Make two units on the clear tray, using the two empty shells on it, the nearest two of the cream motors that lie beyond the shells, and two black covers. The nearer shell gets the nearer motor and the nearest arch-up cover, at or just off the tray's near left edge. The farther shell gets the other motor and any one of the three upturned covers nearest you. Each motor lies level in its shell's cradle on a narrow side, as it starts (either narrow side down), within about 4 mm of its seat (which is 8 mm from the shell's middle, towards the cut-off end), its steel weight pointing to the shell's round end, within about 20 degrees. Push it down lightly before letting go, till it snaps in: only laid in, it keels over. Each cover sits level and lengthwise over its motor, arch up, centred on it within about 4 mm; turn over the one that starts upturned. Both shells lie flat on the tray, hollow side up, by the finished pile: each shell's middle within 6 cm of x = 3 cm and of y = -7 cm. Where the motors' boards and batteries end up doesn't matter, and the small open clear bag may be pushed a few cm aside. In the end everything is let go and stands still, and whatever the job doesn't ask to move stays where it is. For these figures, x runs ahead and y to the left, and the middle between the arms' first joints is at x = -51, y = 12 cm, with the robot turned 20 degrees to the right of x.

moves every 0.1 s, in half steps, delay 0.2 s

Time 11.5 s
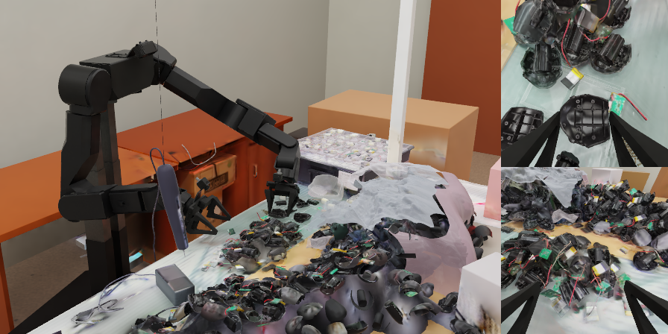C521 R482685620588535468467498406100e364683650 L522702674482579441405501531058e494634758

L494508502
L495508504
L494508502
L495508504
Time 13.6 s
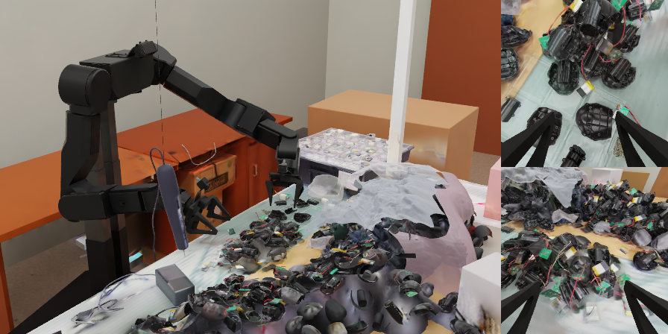C521 R482685620588535468467498406100e364683650 L527690670493580441401500511073e493636761

L498482501498466501500
L506472498496466501500
L507474500496466501500
L507480503498464501500
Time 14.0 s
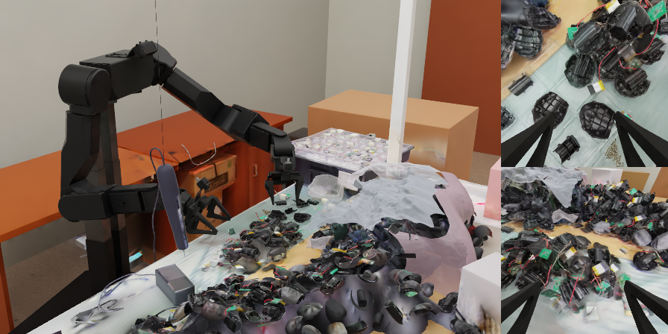C521 R482685620588535468467498406100e364683650 L528689671508582443401498484073e489643766

L504484502500464500500e474538501
L505482496499466498500e474538491
L498480484494468502500
L500480483496468501500
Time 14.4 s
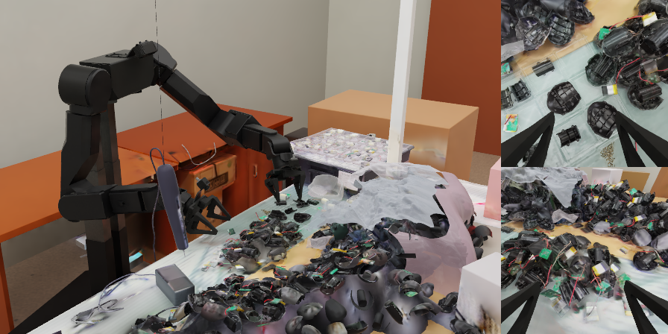C521 R482685620588535468467498406100e364683650 L532688673523583449411497455073e485649767

L507482490497466500500
L506488491498466501500
L505490489498464501500
L505490489498464501500
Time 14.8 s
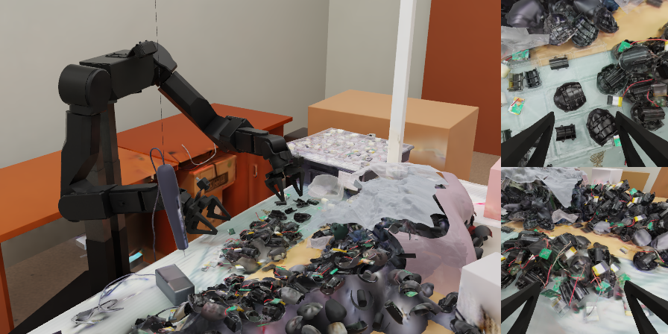C521 R482685620588535468467498406100e364683650 L534686673535584458426497433073e481653762

L505492489498466501500
L510494493498466501500
L511498495500464503500
L515502497501462502500
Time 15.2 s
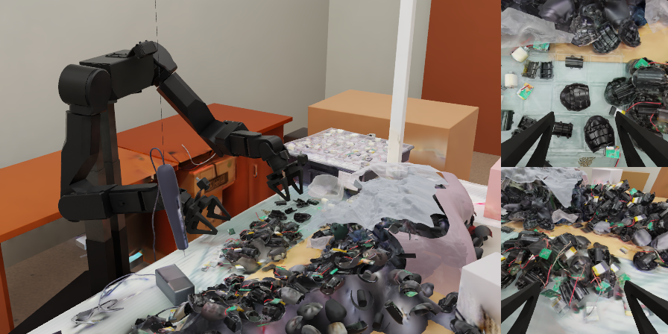C521 R482685620588535468467498406100e364683650 L536685672545584469446497416073e479656754

L516500496501464502500
L515500497501464504500
L520494498501462502500
L524494495502462499500
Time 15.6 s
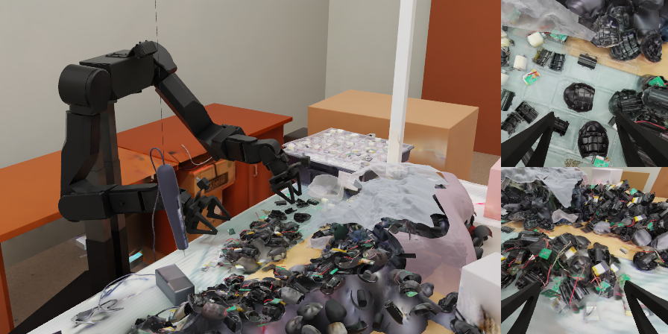C521 R482685620588535468467498406100e364683650 L538687673549586483472498404073e477656745

L519498496501462502500
L518502497502462503500
L520502500503462500500
L520502500503462500500
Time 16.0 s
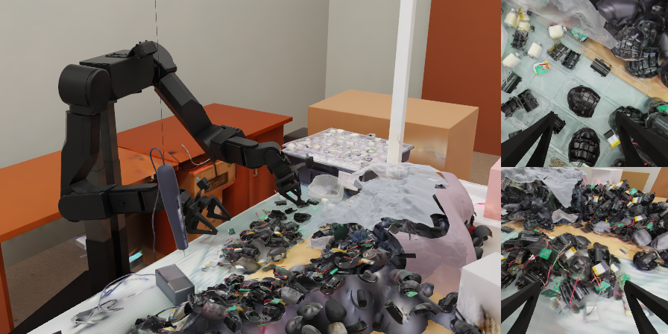C521 R482685620588535468467498406100e364683650 L540688672550586498499499400073e477653734

L512516499502478503500e505472462
L506524501501492504500e507484485
L508522511
L505520506
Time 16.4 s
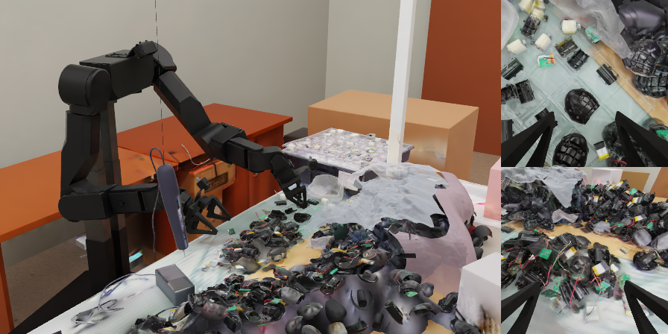C521 R482685620588535468467498406100e364683650 L542690671549587506515499401073e477649726

L504516505
L500512500
L498514497
L496518498
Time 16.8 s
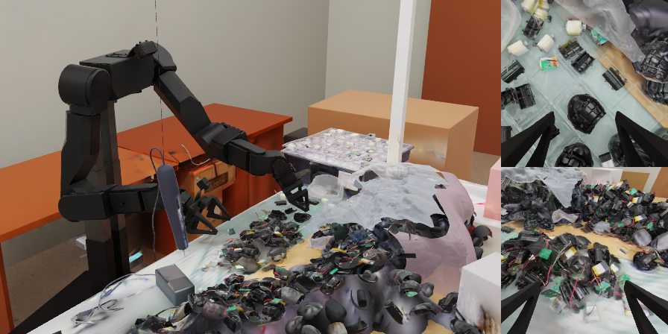C521 R482685620588535468467498406100e364683650 L544693673550586508517500401073e477649725

L494516499e506494501
L494514499e507494503
L509502509504502495500
L511502512
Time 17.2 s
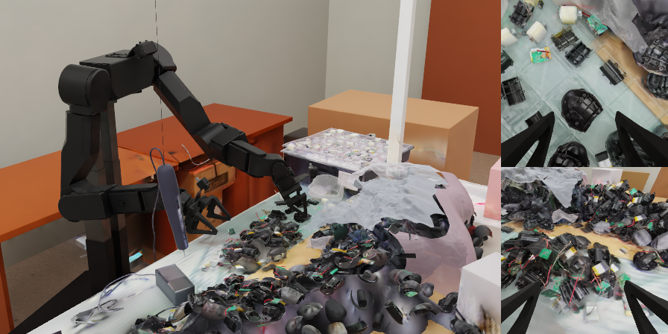C521 R482685620588535468467498406100e364683650 L541697671548587507516499401073e476649725

L510498510
L508498511
L508498511
L509498513
